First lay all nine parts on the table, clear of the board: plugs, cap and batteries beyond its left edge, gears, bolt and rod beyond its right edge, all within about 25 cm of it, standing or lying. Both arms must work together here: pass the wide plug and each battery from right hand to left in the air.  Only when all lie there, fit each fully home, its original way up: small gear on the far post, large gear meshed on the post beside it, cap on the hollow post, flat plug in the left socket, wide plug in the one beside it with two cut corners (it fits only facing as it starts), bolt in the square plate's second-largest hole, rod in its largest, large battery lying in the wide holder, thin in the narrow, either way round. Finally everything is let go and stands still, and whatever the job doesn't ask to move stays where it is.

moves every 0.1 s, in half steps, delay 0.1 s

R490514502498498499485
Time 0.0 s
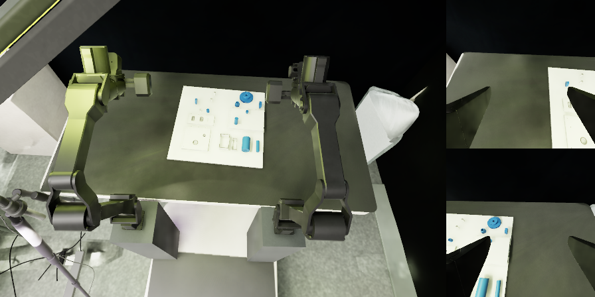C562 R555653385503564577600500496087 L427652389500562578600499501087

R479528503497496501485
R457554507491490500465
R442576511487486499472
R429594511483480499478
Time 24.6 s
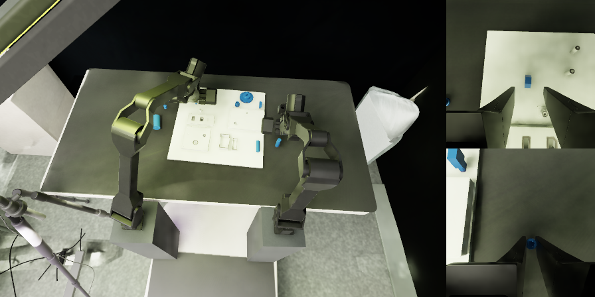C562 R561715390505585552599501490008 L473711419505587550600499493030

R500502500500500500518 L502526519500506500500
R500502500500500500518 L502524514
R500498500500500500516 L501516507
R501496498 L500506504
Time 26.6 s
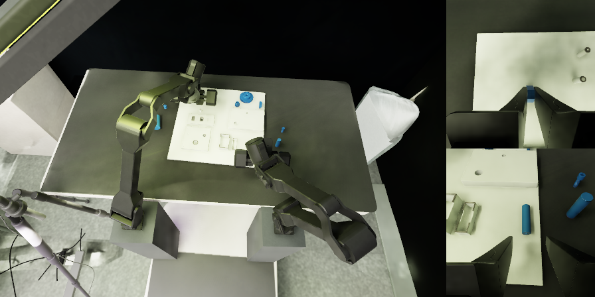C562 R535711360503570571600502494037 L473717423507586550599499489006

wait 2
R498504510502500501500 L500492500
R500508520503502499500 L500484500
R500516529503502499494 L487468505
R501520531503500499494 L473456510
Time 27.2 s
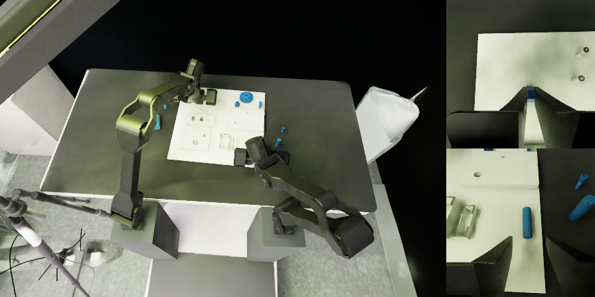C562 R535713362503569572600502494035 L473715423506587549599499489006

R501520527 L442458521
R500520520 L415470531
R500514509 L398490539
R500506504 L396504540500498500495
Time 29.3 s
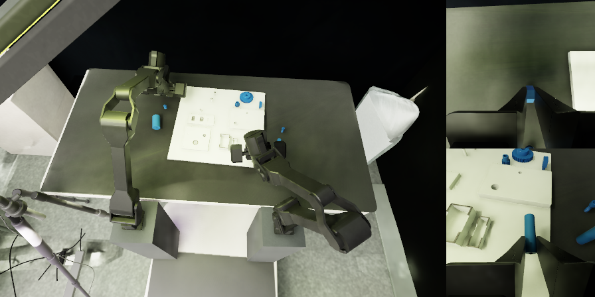C562 R529707366495566575599494512010 L442718434506587550599499490016

R439458489522424471491 L499492497
R440464487526424468491 L503474488502504501500
R441464486530424468491 L507458481504506502500
R442462486536428470491 L522452453511522505516
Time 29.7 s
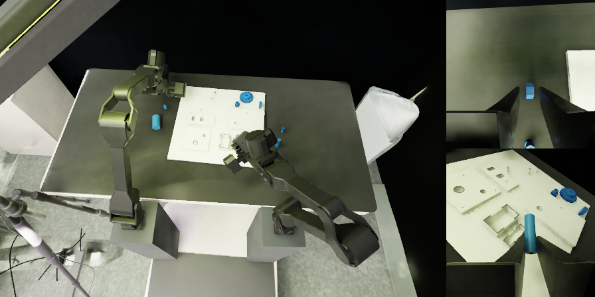C562 R517699364468558574577470557010 L442715433506586550599500489021

R442464486542432471491 L536454426516536508516
R442464486547434471491 L547462403525554512506
R442464486548434472491 L554462393533566513500
R442464486545440475491 L558466386536570517500
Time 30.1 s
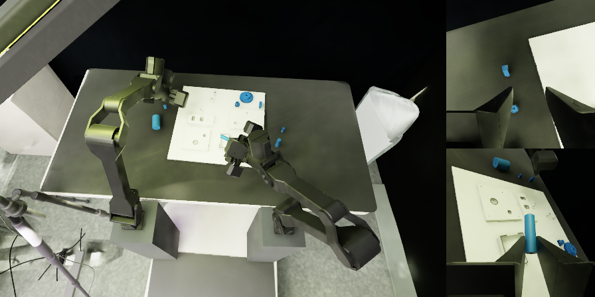C562 R506693361443547568535440572010 L449705418517579558592508462037

R442462486543446478491 L558466384536572517500
R454470490531464486491 L558464386539570516500
R468478492519480493491 L557464387542568515500
R485488495508490497491 L558464386548564516500
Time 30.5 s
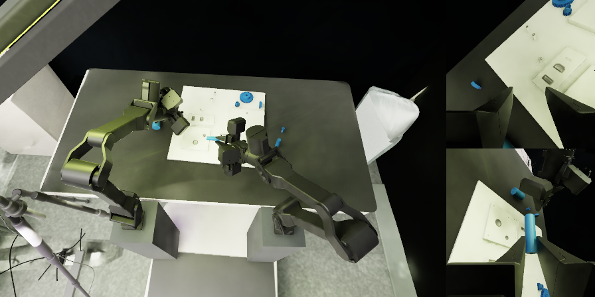C562 R496687358428540557504421561010 L461697396541566563562531428037

R496496500 L558462386550562516500
L556462385552562516500
L556462385552562516500
L552466394547552513500
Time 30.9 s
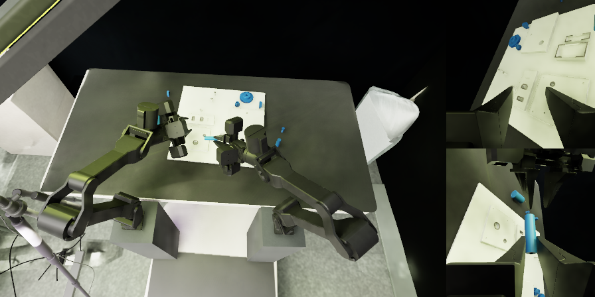C562 R495686358427539556502419559010 L473688374563549560523562425037

L547468405540544510500
L531478433524528505500
L519486458514516502500
L506496483505504503500
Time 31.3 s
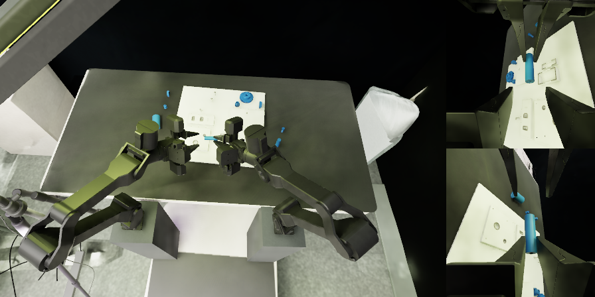C562 R495686358427539556502419559009 L481682358577539551500579439037

L501500494
hold
hold
hold
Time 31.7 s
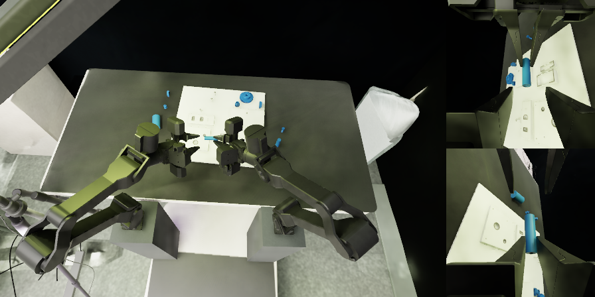C562 R495686358427539556502419559009 L482682356577539551499580440037

L510500507
L520504509
L528506515502502501495
L531510519501500503495
L527508517
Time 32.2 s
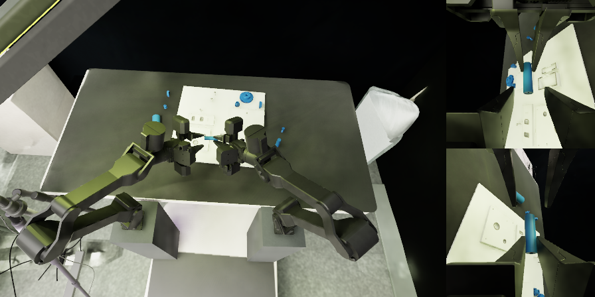C562 R495686358427539556502419559009 L486683358577539550498580440031

L523510513
L511506510
L506502505
L502500501500500500468
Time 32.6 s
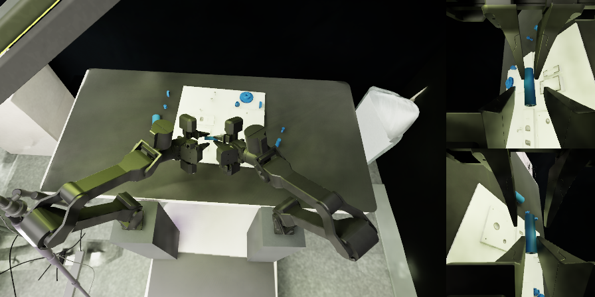C562 R495686358427539556502419559009 L490685361576540551497580441032

L500502500500500500468
L500500500500500500484
L500500500500500500491
L502500501500500500491
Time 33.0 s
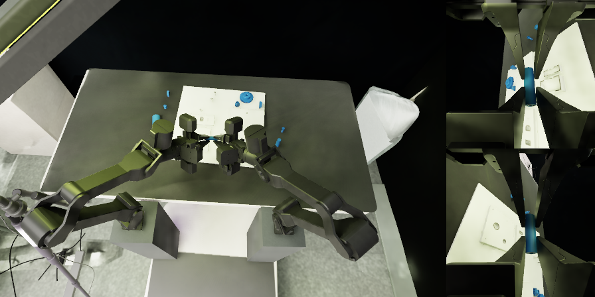C562 R495686358427539556502419559009 L490685361576540551497580441009

L500500500500500500491
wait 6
R500498500500500500521
R500500500500502500521
R500500500500502500518
hold
hold
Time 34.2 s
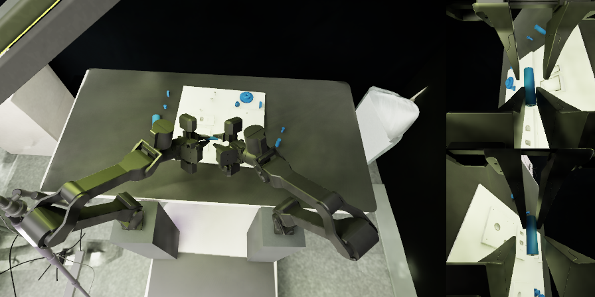C562 R495686358427539556502419559028 L490685361576540551497580441009

hold
hold
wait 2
R504500497
R504498495
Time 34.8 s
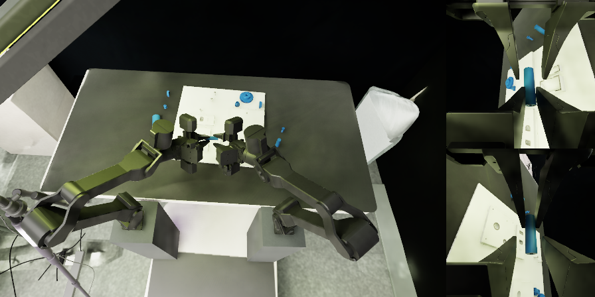C562 R495686358427539556502419559028 L490685361576540551497580441009

R519496491 L499498497
R532492488497502501500 L495498496
R546502510486518507507 L477498494496496498491
R554514532477532511507 L461500493493492497491
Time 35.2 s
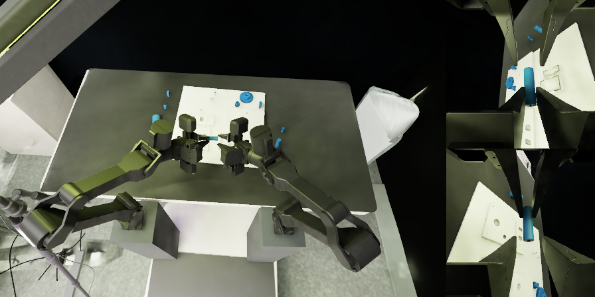C562 R499685357428539557504420560030 L489684360576540551498580441009

R559530558468550522500 L438514500485474491491
R558540574461562526500 L423526508476458485491
R558542580457568531500 L415538516468444479491
R558540580459570532500 L414540519465436475491
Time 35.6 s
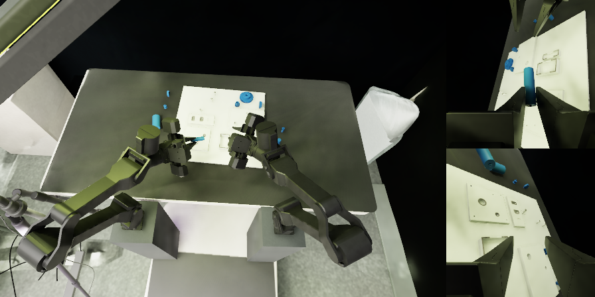C562 R510690369446545571539439569035 L476688361567541561517572433009

R558540580463570531500 L414540519464432472491
R558538580467572533500 L413540521464430472491
R558534580475576535500 L413540521467432471491
R558534580481578535500 L414538519471430471491
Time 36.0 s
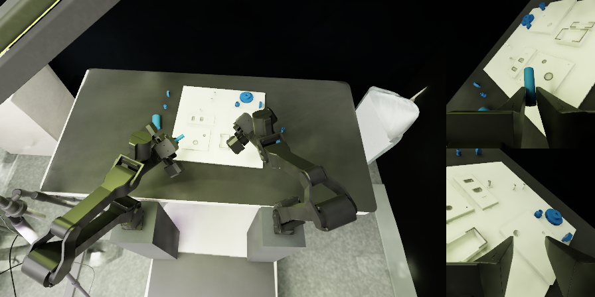C562 R521698385473555579580467550035 L458696364541549577561548437009

R558534580486578535500 L414534519477428469491
R560534581488578536500 L414530519484426468491
R554536574490568531500 L411530520487426467491
R550540567491556524500 L412530519489426466491
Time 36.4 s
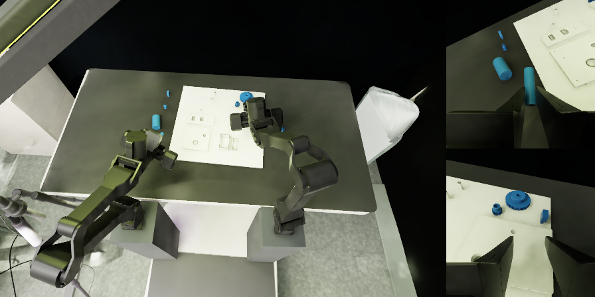C562 R533704401504560580600492501035 L440703367511555583593524471009

R536534546493536515500 L412532519490428469491
R523522531498520508500 L419534518491434472491
R509512513501508503500 L432540514495450478491
R503506504 L443546513497462483491
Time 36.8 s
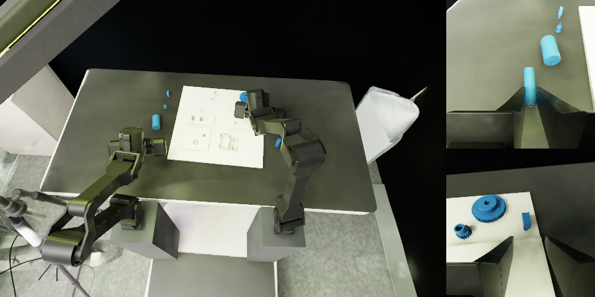C562 R539710409516563576598501478035 L424710370484562577598504517009

L465544508497480492491
L480538504500490496491
L495526502
L497516501
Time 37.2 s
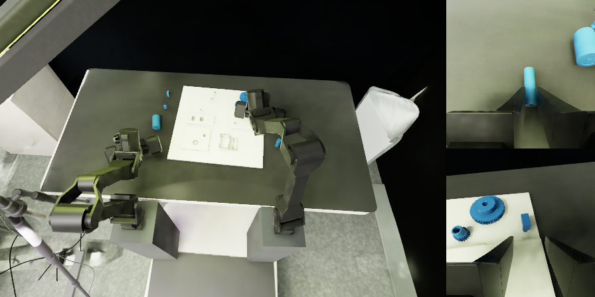C562 R540710410517563576597501478035 L418718371477563574595499531009

L500506500
hold
hold
hold
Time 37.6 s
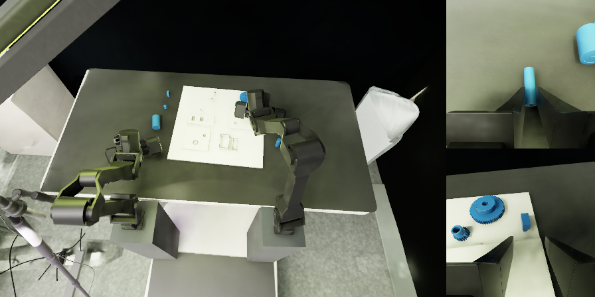C562 R540710410517563576597501478035 L418719371477563574595499531009

hold
R500504509498492499500 L500502500
R504508520500484500500 L502504501
R506514529500482500494 L500504500
R505518531500482500494 L499504502
R503518526500490500500 L500502500500500500518
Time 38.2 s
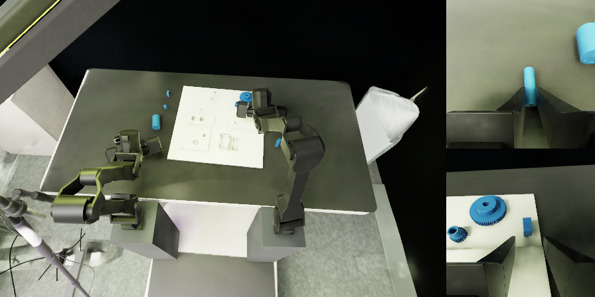C562 R540713413510564577599501487028 L418720371477563574595499531009

R501516521 L500500500500500500518
R499510513 L501498498500500500517
R501504507 L501494498
R501500503500500500473 L503480495
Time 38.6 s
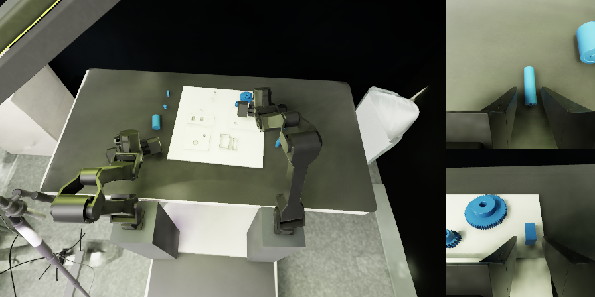C562 R541716417507564577599501490027 L418720371477564574595499531028

R499500502500500500473 L503466495
R499498502501500498487 L503464495
R500500500500500500493 L502468496
R499498502500500500493 L499482497
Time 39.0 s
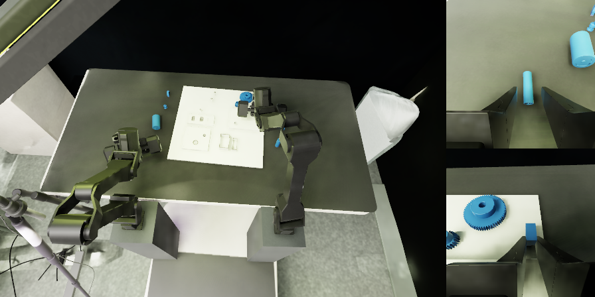C562 R541716417507564577599501490008 L418714370477564574595499530027

R500500500500500500493 L500492500
hold
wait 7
R500492500 L515492496500508504500
R500486500 L528482493501518507500
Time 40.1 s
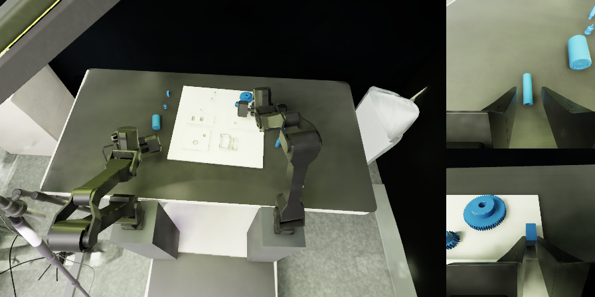C562 R541716417507564577599501490008 L419713370477563574595499530027

R493468492501496498493 L555472486504538515507
R486454482504490495493 L573464481507556523507
R467452458509472486493 L585464478510570531500
R449456439510458478493 L584464475513576535500
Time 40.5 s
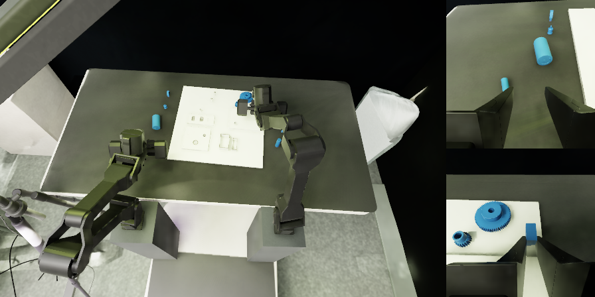C562 R539709414505562578600499495008 L429706367493558581599510502035

R440462426516442470493 L587468474514578535500
R436466419520434465493 L584466475517578534500
R432468418521432464493 L584464475523576535500
R432468418521432464493 L584464475529574533500
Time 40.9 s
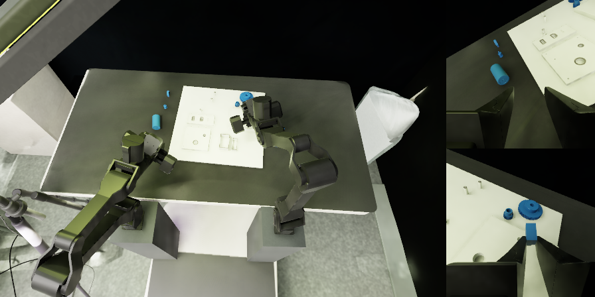C562 R527702399483554582591477534008 L446698364525551582582535454034

R432466418527432466493 L584462475536572532500
R435468417531434466493 L582460476539568529500
R433468416537438469493 L584460475542568528500
R435464417541438468493 L582462474542568528500
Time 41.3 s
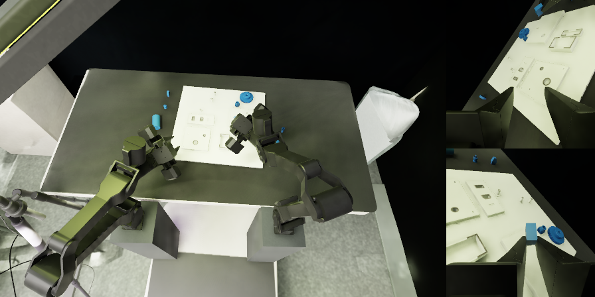C562 R514695383457546577559450563008 L463690360555539573542563435034

R435466417543440469493 L580464475539562525500
R435466417544440472493 L575466477536554523500
R439472423538448476493 L557474482525536514500
R446472431534456478493 L538482489515520507500
